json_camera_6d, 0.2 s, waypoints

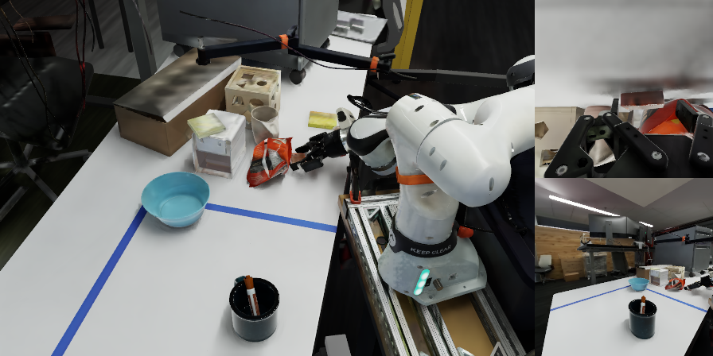R 81 -54 1529, -81 30 50, -24 62 -75, 77. Camera 987, 0 -75 -66
{"arm": {"position": [0.081, -0.054, 1.529], "rotation": [0.530, 0.731, 0.431, -0.237, 0.615, -0.752], "gripper": 0.077}}

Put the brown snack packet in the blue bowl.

{"arm": {"position": [0.089, -0.062, 1.533], "rotation": [0.574, 0.695, 0.433, -0.230, 0.645, -0.729], "gripper": 0.078}}
